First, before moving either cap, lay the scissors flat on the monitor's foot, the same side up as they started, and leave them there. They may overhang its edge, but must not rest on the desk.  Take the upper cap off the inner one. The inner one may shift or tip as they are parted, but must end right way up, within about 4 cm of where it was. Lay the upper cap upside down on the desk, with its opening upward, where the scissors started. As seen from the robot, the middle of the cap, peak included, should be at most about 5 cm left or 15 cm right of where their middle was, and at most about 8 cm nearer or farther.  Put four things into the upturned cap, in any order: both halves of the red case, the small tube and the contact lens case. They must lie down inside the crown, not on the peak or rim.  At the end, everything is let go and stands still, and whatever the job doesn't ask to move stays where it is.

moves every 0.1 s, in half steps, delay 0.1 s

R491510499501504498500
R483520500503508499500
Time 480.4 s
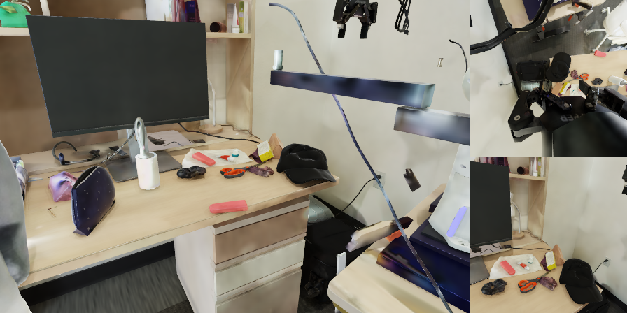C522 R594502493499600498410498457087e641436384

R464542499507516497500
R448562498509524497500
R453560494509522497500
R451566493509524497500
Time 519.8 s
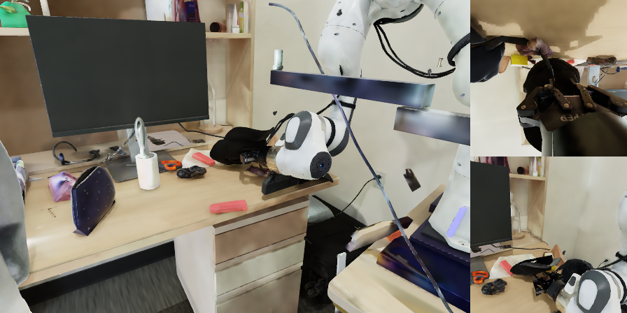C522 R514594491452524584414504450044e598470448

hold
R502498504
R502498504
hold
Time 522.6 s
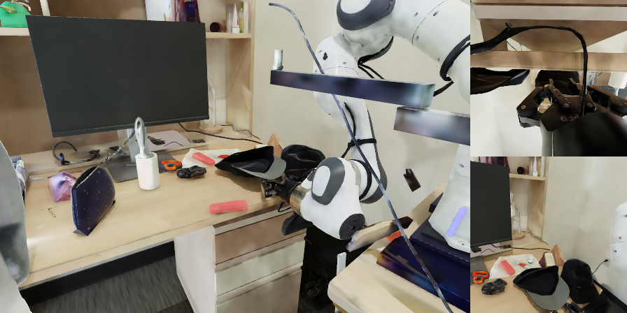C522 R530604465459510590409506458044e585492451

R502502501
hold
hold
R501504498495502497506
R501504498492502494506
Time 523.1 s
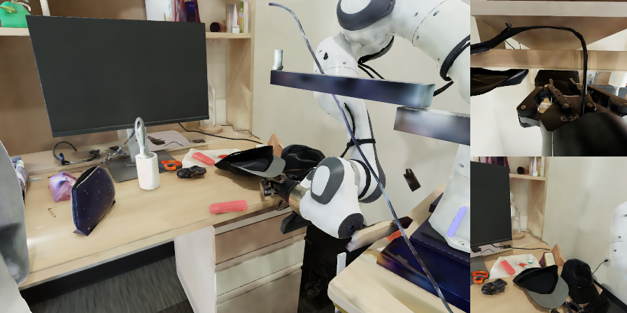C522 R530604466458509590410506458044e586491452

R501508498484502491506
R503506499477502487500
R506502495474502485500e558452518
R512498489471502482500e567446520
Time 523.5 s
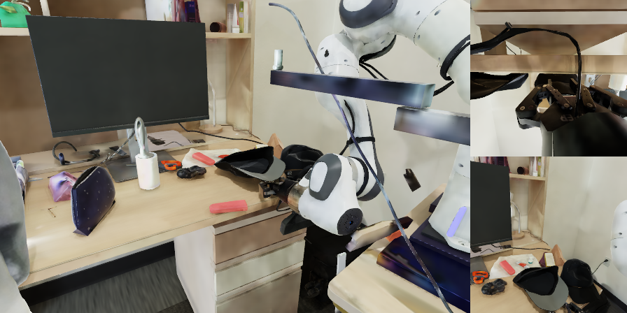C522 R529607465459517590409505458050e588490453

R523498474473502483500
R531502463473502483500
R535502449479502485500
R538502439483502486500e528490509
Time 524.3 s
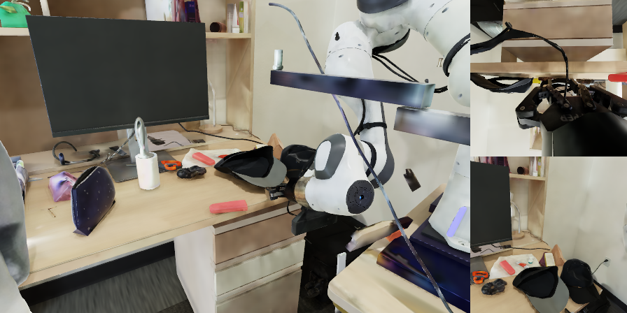C522 R535609454465540584409505459050e599485457

R522430476490506490500e581462517
R510404500488504489500e611434509
R495390538488498489500
R487388564485492490500
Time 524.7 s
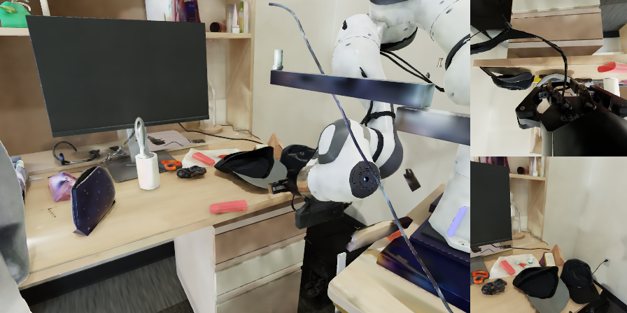C522 R536601449469548582408505462050e607481459

R482404582488488489500
R484420586488486489500
R481436580491486489500
R473444578490486490500e568438455
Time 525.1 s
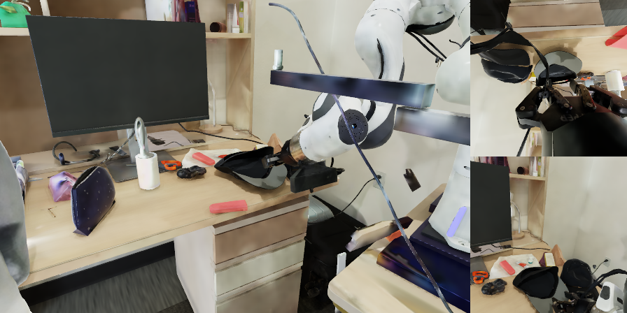C522 R532588460467556576410505457050e629471458

R463446581487486491500e552450460
R461448580488486492500
R461442585484490489500
R461440585477492487500
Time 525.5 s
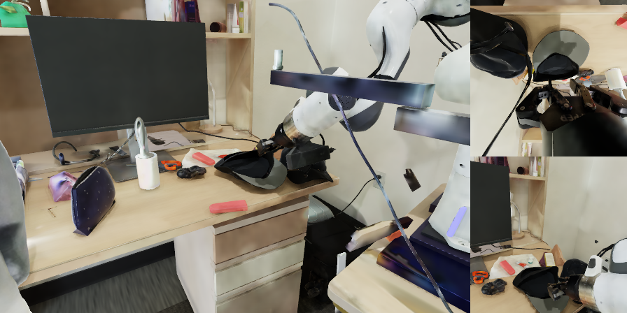C522 R528583470464564568413504450050e640467454

R468450563482494490500
R470446557479496488500
R476450549473500483500
R475444551463502479500
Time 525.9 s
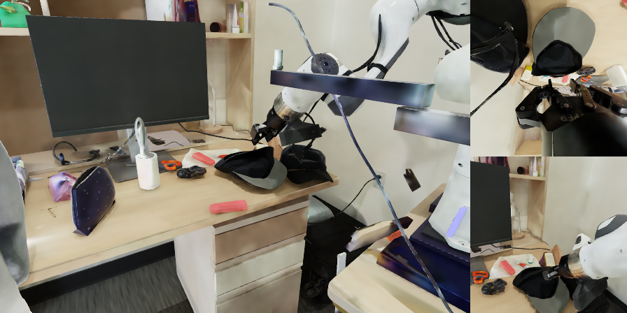C522 R524578479467574558415503448050e644466453

R473436557460504480500
R474438555462502481500
R476446549465502483500
R481460538472500488500
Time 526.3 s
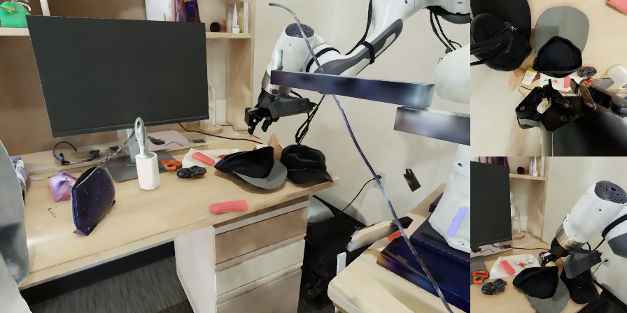C522 R521570485477588542414502449050e644466453

R486474527479502488500
R491488516487502491500e484508509
R494496508493500493500
R498498506497500493500
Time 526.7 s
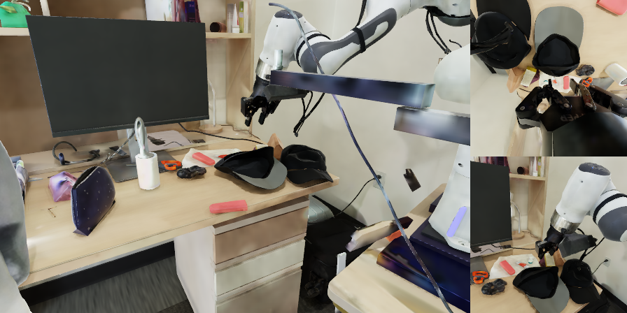C522 R519566489479592532414498449050e644467454

R503500507498502492500
R503500509498502492500
R503498509500502493500
R500498510
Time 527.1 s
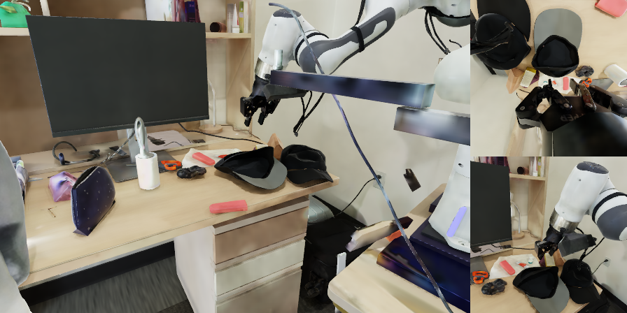C522 R519566488480593531414499449050e643467454

R502498508
R502500504
R502502504
R503502502
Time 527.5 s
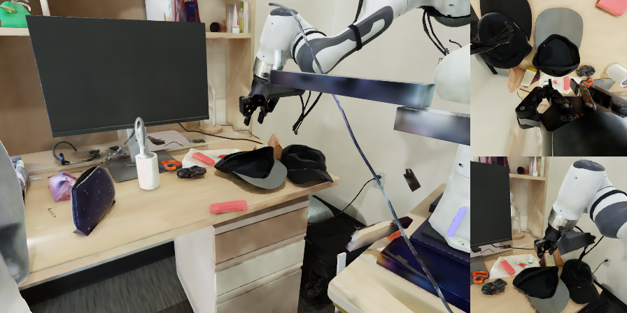C522 R519566489482593532414500449050e642467454

hold
hold
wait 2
R493506507498498499500
R482514512
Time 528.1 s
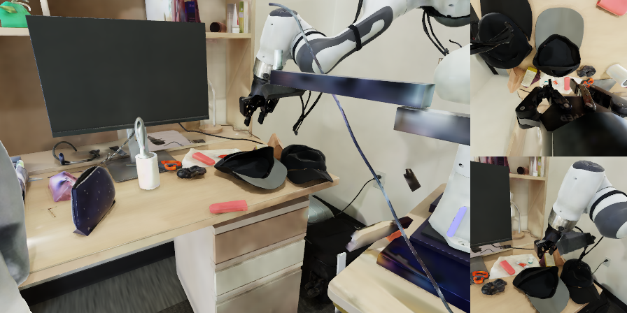C522 R519566490482593531414501449050e642467454

R463530525495494497500
R443542533492492494500
R443542529491492496500
R435550530488492496500
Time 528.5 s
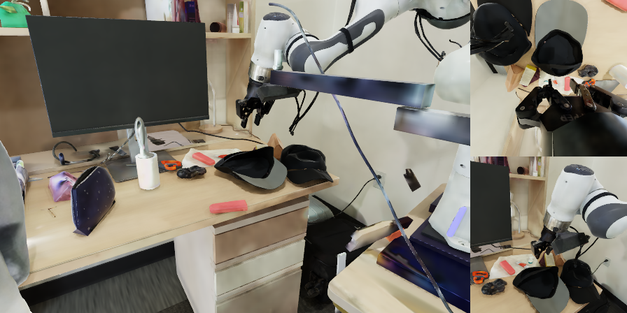C522 R515569494484594531415503447050e637469456

R434558532486492495500
R431568537483490496500
R443562526485492497500
R441568525483492496500e438574533
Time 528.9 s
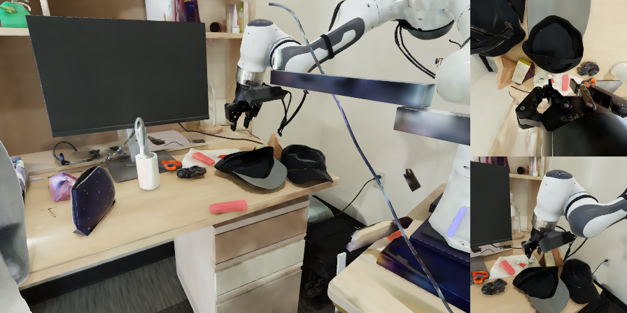C522 R506574500485595528417503444050e628476460

R440574527485492494500e432578528
R436580533485492494500
R447570524487494494500
R445578523486494493500
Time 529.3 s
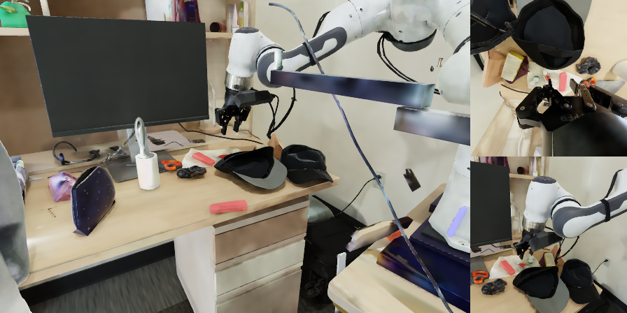C522 R497579505485596524420502440050e619483463

R446586526486494493500
R443592529484494491500
R455588522486496493500
R460590519486496493500
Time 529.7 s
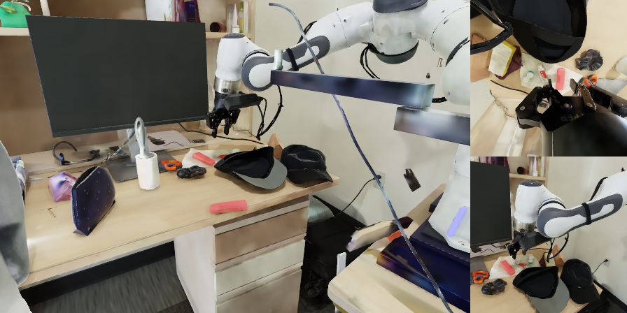C522 R489584510486597521422502438050e609491464

R468588514486496493500
R475586512486498493500
R482584509486498493500
R489582505488498492500
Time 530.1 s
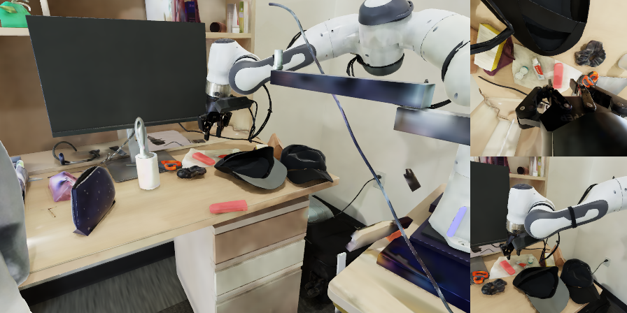C522 R482587514486597518423501436050e601499463

R497580501488500492500e461552493
R502578497490500490500
R505576496490500490500
R505576496490500490500
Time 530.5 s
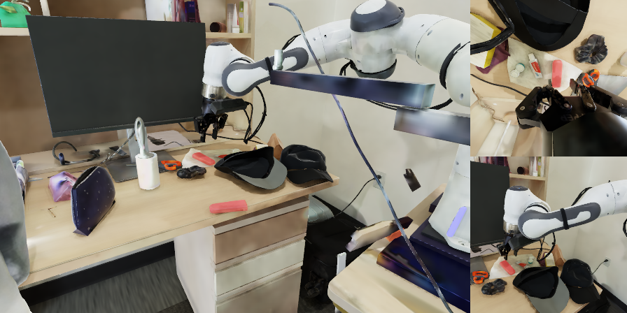C522 R478590516486598517424500435050e596502462

R507580497490500490500
R511582495490500490500
R516580491490500490500
R521578488490500490500
